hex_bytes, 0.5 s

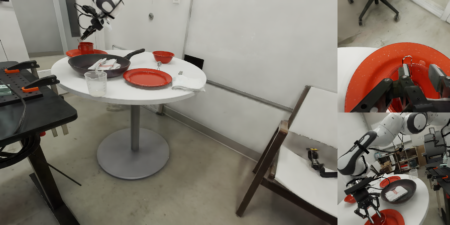R -533 220 1181, -72 69 -7, -9 0 100, 34. Camera 336, 6 52 85, 99 -11 0

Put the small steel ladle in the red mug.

93D7AE45B7BD79D74D9C2
